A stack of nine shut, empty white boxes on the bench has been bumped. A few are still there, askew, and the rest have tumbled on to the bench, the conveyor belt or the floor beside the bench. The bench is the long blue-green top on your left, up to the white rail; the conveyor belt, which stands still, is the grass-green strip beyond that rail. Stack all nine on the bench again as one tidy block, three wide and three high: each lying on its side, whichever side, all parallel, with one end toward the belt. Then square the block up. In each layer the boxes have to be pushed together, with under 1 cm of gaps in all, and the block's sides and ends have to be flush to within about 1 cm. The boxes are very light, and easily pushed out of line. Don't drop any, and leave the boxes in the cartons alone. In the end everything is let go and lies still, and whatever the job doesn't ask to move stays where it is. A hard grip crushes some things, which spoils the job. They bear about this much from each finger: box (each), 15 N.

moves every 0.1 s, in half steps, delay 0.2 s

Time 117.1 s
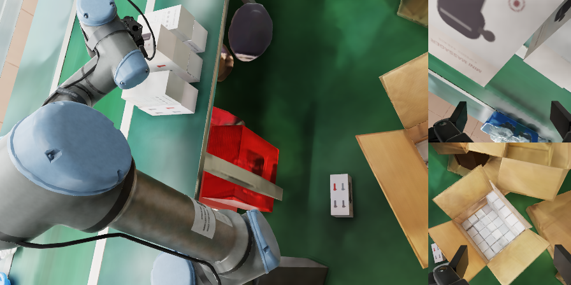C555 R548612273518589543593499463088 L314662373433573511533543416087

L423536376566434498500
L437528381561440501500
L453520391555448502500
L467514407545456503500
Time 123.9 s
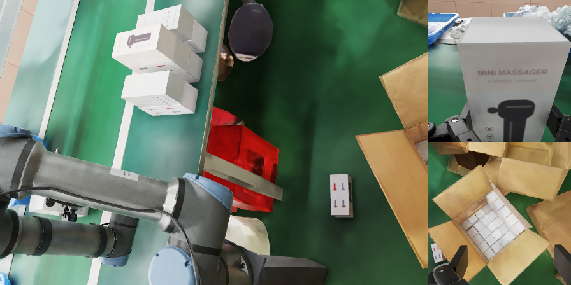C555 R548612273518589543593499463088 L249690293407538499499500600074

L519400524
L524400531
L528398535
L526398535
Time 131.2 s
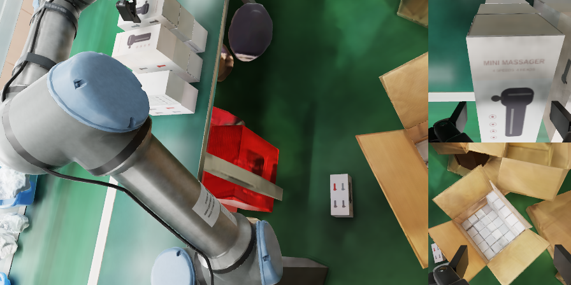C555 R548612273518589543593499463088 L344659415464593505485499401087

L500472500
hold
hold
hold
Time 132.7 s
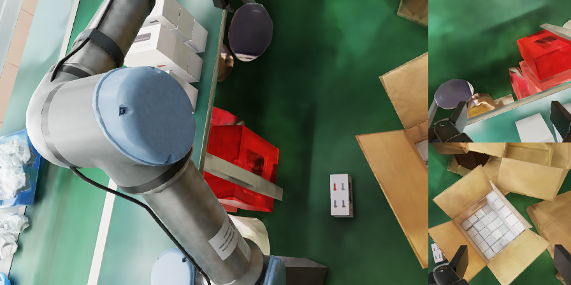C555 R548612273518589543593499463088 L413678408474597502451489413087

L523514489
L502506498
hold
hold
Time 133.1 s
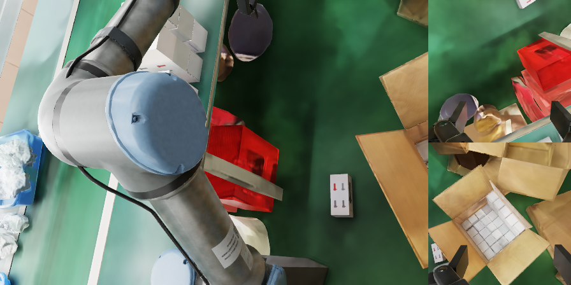C555 R548612273518589543593499463088 L426684402476597500445486418087

hold
L500514504
L501544512498506498500
L501588522494512499500
L499638528492518497500
L498682531489522495500
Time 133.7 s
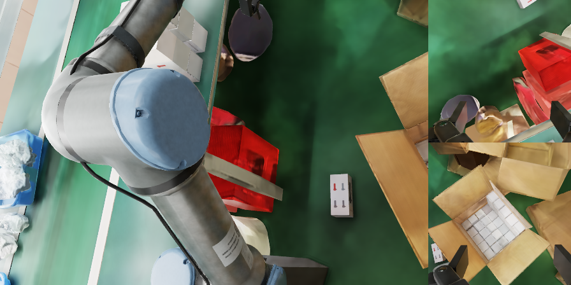C555 R548612273518589543593499463088 L427689404476597500443486419087

L495720527487526493500
L492754513485530492500
L487782492485534490500
L484802466485538490500
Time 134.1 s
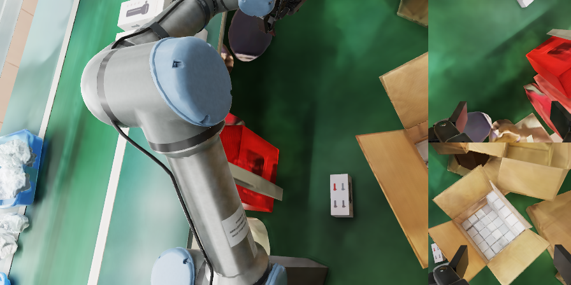C555 R548612273518589543593499463088 L426723409479598496431483430087

L480812436482540488500
L486700449489524493500
L485698429489524491500
L484724401489530489500
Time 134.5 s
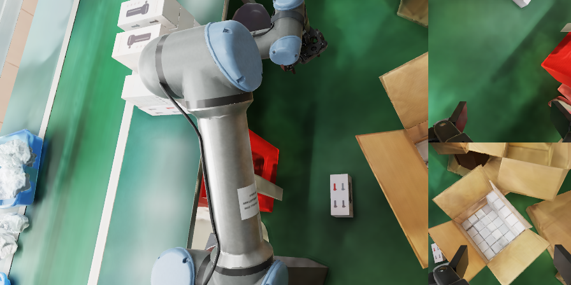C555 R548612273518589543593499463088 L424776402484598491416482450087

L485694409489526491500
L485678395491526491500
L486692367493528489500
L487668379491526489500
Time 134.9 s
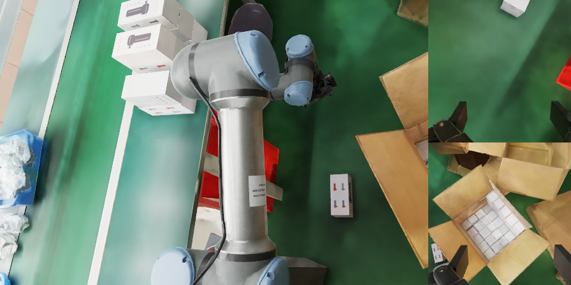C555 R548612273518589543593499463088 L421811387488598487408484465087

L489644374493524491500
L490646352493526489500
L488682298490532485500
L491650308492528487500
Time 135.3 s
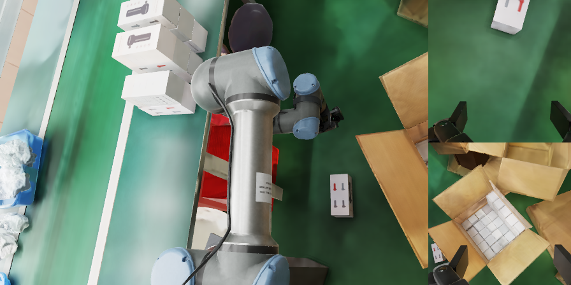C555 R548612273518589543593499463088 L419841364492598484402489482087

L493618328495526489500
L496588353495522491500
L497560390495516493500
L498534432498508496500
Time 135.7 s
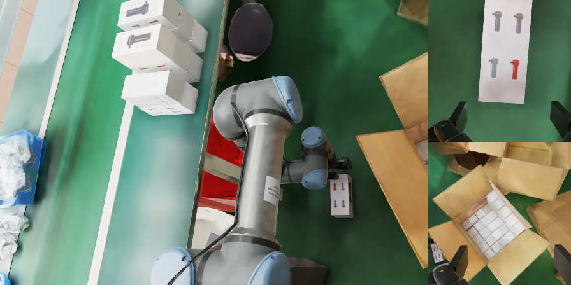C555 R548612273518589543593499463088 L418868330497598481400497500087

L498514470
L499502492
hold
hold
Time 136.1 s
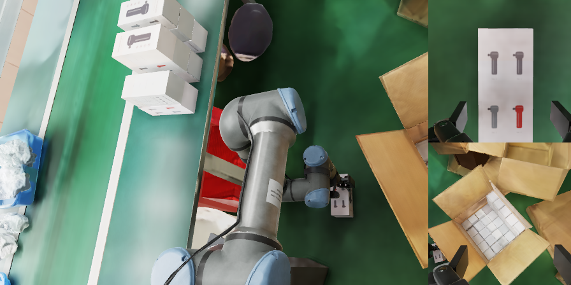C555 R548612273518589543593499463088 L418874318498598479400500506087

hold
hold
L502524496
L502566484
L503584477
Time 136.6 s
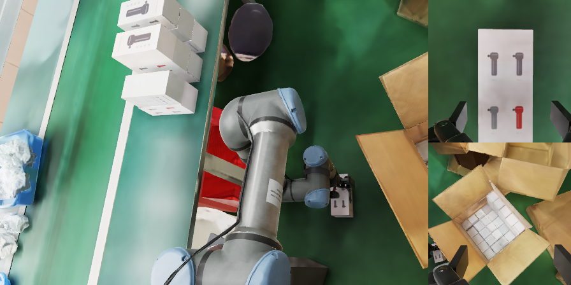C555 R548612273518589543593499463088 L418874318498598479400500506087

L502554482
L501516494
hold
hold
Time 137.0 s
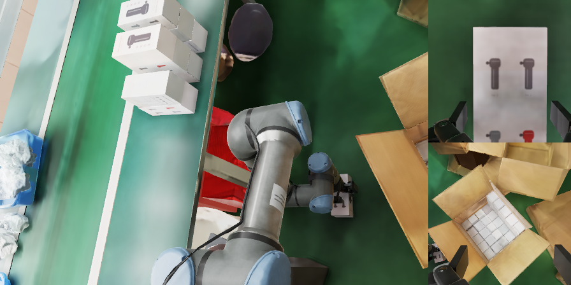C555 R548612273518589543593499463088 L418885315498598479400500505087

hold
L500500500500502500480
L500500500500502500480
L500500500500500500482
hold
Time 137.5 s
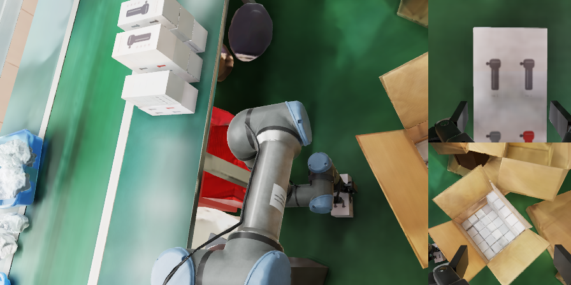C555 R548612273518589543593499463088 L418885315498598479400500506086

hold
hold
hold
hold
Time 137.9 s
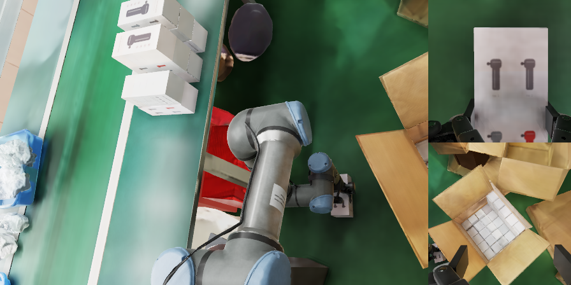C555 R548612273518589543593499463088 L418885315498598479400500506068

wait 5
L500470500
L500442498500502498500
L500404504
L501390508
L501376512
L501376512
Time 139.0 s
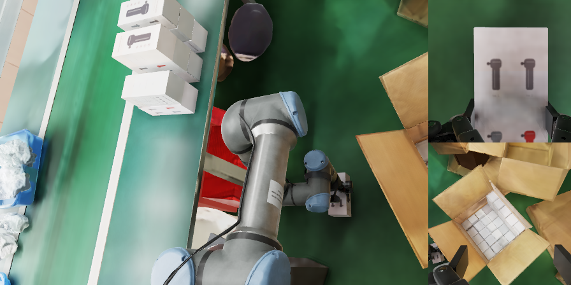C555 R548612273518589543593499463088 L418874315499598479400500506068

L504374514
L504374514
L504374514
L503374512
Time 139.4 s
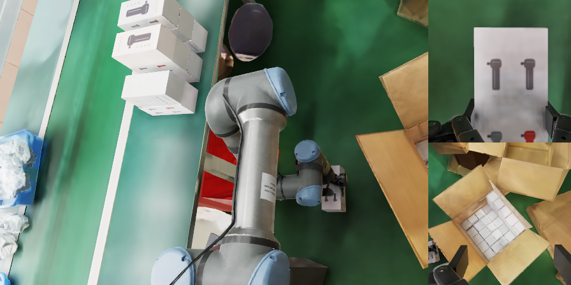C555 R548612273518589543593499463088 L418850317499598479400500506068

L503376512
L503376512
L503376512
L503374512
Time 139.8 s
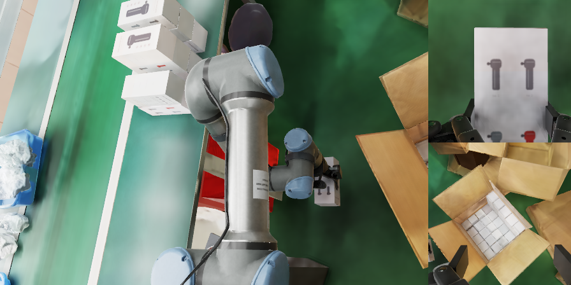C555 R548612273518589543593499463088 L418830319499598479400500506068

L503374510
L503374512
L503374512
L503374512
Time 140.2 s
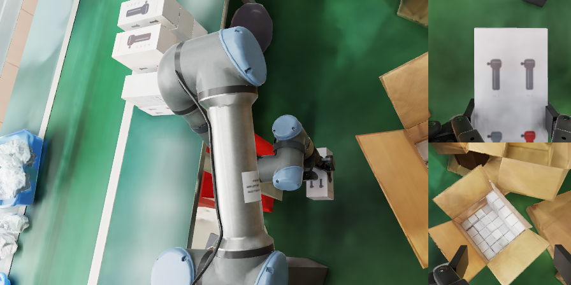C555 R548612273518589543593499463088 L419804321499598479400500506068

L503376510
L503376510
L503374512
L503374512
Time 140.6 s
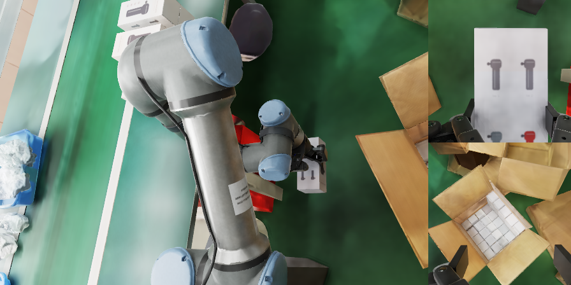C555 R548612273518589543593499463088 L419781323499598479400500506068

L503374512
L503376510
L503374510
L503374510
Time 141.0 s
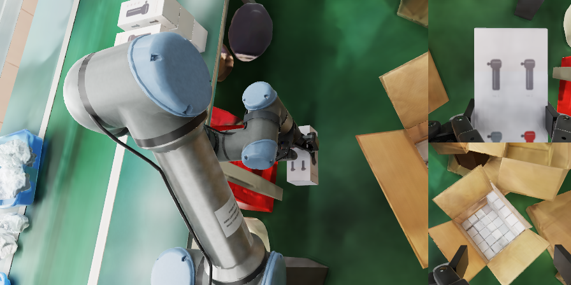C555 R548612273518589543593499463088 L419758325499598479400500506068

L503374512
L504374514
L504374514
L503374512
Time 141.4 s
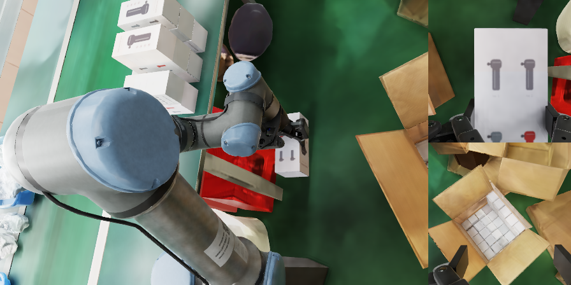C555 R548612273518589543593499463088 L419734326499598479400500506068

L504374514
L503374512
L504374514
L503374512
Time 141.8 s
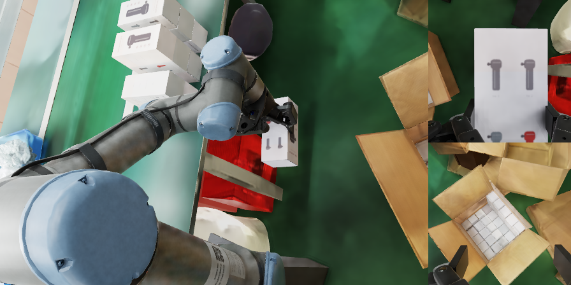C555 R548612273518589543593499463088 L420711328499598479400500506068

L501374512
L501374512
L501374512
L503374512
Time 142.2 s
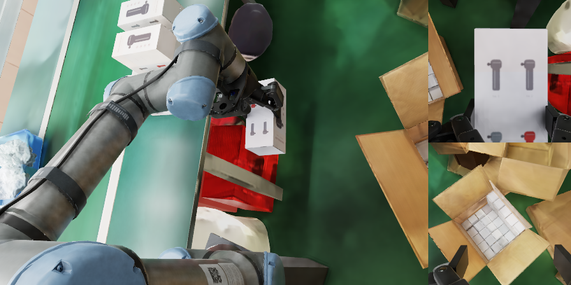C555 R548612273518589543593499463088 L420688330499598479400500506068

L503374512
L503374512
L503374512
L503374512
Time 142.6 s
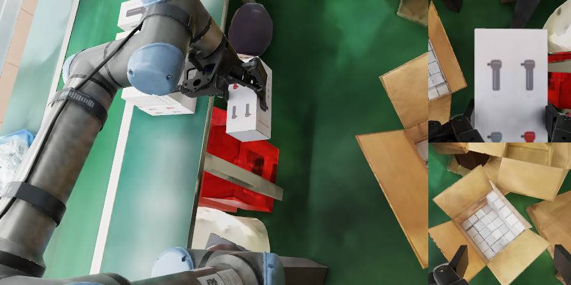C555 R548612273518589543593499463088 L420665332499598479400500506068

L503422508
L500468504
hold
hold
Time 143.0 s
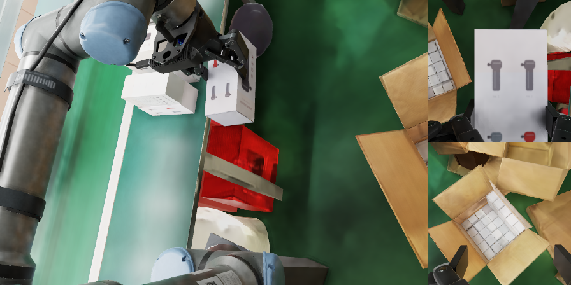C555 R548612273518589543593499463088 L421646334499598479400500506068

hold
L493498509500494500500
L466496532500476500500
L427494567500448500500
L384494594500422500500
L346494607500404500500
L309494607500394500500
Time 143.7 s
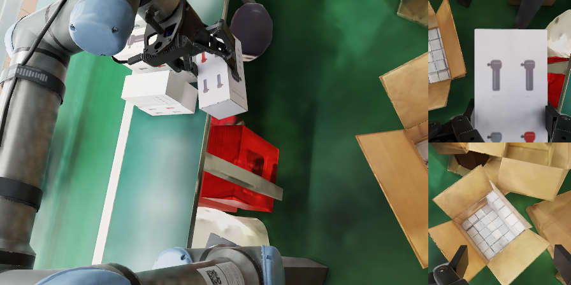C555 R548612273518589543593499463088 L412646342503598479401500485068

L284494596500388498500
L272496578498390498500
L275498555498396496500
L296500532498410496500
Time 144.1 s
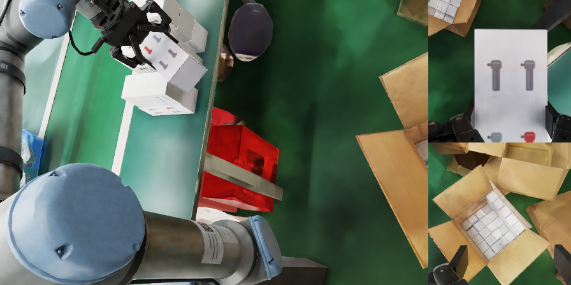C555 R548612273518589543593499463088 L377645360516598486432500427068

L337502516498430496500
L394502505498456498500
L452500502500480498500
L488500501
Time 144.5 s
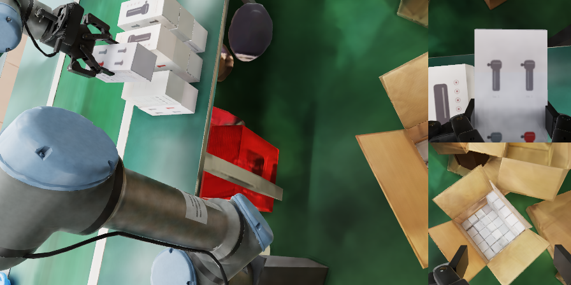C555 R548612273518589543593499463088 L342645366523597495479500402068

hold
hold
hold
L498540502
